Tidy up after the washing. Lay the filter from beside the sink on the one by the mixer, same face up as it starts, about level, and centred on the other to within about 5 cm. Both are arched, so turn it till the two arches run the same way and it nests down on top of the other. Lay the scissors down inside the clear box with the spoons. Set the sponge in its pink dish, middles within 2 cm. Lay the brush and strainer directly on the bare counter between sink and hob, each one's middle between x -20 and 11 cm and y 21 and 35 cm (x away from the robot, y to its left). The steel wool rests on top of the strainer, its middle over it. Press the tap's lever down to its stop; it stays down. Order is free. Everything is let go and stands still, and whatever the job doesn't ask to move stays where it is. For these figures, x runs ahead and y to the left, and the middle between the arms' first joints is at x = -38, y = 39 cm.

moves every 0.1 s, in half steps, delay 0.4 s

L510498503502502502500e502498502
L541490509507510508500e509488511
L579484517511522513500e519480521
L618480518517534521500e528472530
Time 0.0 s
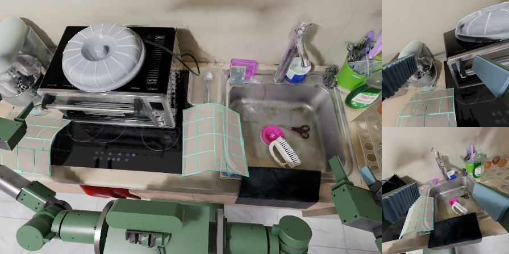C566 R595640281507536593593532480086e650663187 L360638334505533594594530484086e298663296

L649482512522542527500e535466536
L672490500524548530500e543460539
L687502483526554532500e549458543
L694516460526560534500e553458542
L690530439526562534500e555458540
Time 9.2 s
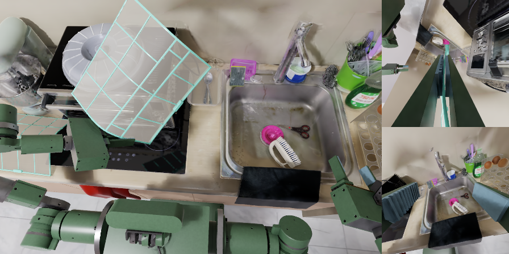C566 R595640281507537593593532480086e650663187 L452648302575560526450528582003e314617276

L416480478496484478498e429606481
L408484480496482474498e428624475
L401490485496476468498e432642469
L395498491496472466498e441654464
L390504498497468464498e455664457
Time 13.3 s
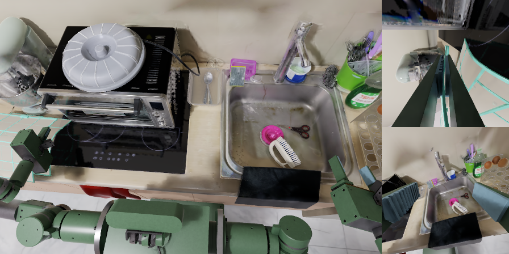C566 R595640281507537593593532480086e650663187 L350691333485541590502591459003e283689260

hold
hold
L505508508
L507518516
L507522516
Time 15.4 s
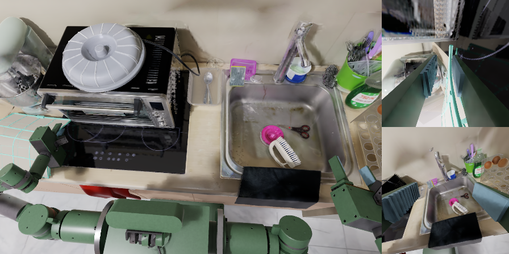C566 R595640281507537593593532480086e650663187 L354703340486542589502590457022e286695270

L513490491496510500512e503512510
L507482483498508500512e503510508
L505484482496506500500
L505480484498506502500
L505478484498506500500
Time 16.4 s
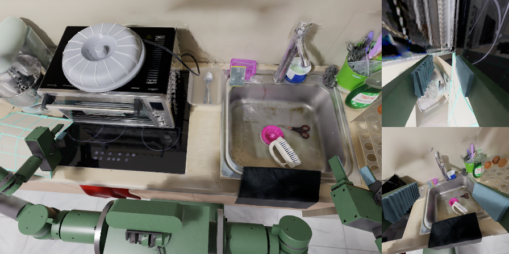C566 R595640281507537593593532480086e650663187 L361697335501549587493587451034e286695271

L505478484498506500500
L503482484498506500500
L501490492
hold
hold
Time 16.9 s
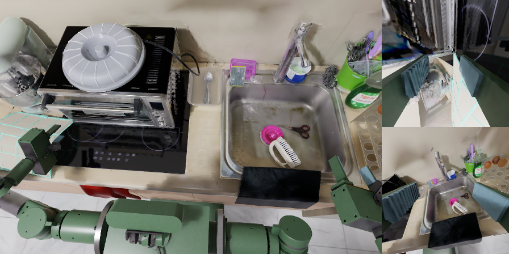C566 R595640281507537593593532480086e650663187 L363691330505551586490586449046e286694275

hold
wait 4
R498498504498498500500e498494498
R491492513494496500500e491478493
R484486527488492501500e481452487
R479480544482490501500e471430486
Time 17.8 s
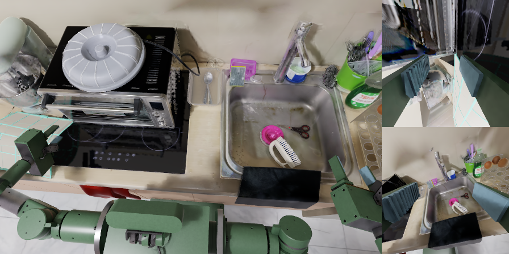C566 R595640281507537593593532480086e649662187 L363689329507551585488585449046e287693276

R478472562480490503500e461406491
R478466584480488503500e452390501
R483462607482488503500e443374518
R489458629486492503500e435366539
R496464651488496499500e426358563
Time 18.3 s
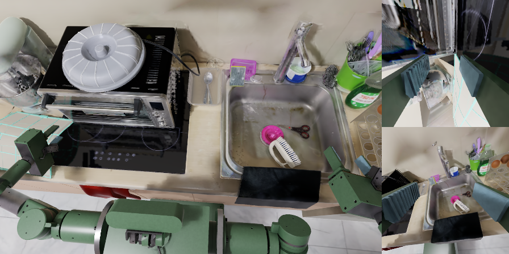C566 R591636288501545589594530484086e644651185 L363689329507552585488585449046e287693276

R506470666492498495500e422364586
R513482682495498490500e415372608
R515490683501500484500e416392622
R515500685503500480500e415408636
R510508678502498478500e418430640
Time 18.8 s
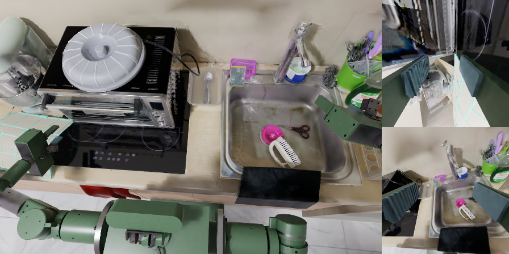C566 R588624322493556583595529488086e628618195 L363689329507552585488585449046e287693276

R507514662504498478500e423450634
R500518642506498477500e432468621
R496516615505498480500e447482598
R494516585503496484500e459492575
R495512548503498490500e477496544
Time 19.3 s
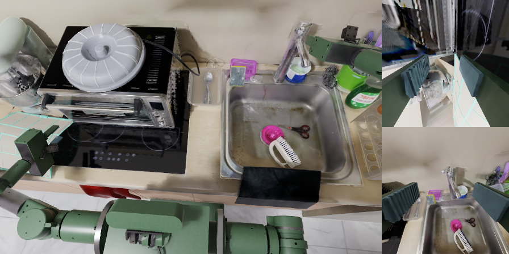C566 R591622369500554584599514491086e607594226 L363689329507552585488585449046e287693276

R497506518e491500517
R498502504
hold
hold
hold
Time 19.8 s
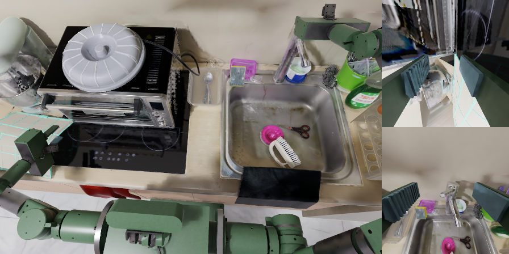C566 R590625392506550586600500493086e596589247 L363689329507552585488585449046e287693276

R501504510500500500460
R502508522500500502460
R502512526498500500460e522514531
R502512526498500500460e524516530
R500512526500498500468
R504514528500500500485
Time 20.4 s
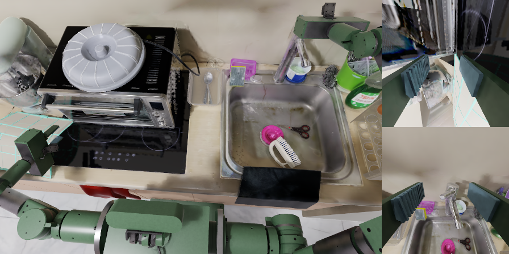C566 R591625394506550586600500493060e596590249 L363689329507552585488585449046e287693276

R502512522
R499518512
R498526504e511506507
R500528502e510506503
R500516502
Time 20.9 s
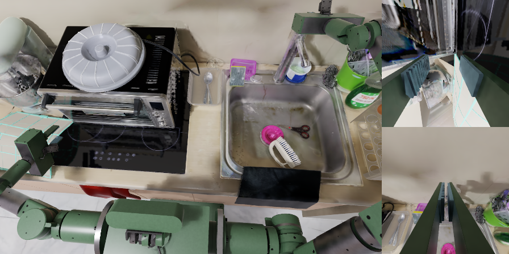C566 R592628401506550586600500493004e599592255 L363689329507552585488585449046e287693276

R494516498
R492522495
R489524493
R489526493
R494520494
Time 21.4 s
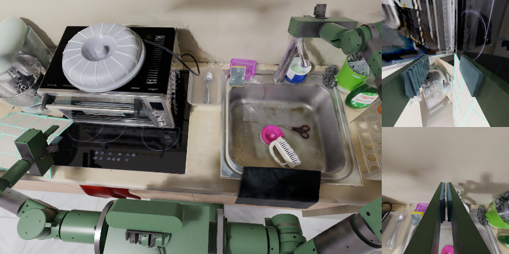C566 R590633402506550587600500493003e599593257 L363689329507552585488585449046e287693276

R500510498
R504504498
R498494496
R492484495
R491480493
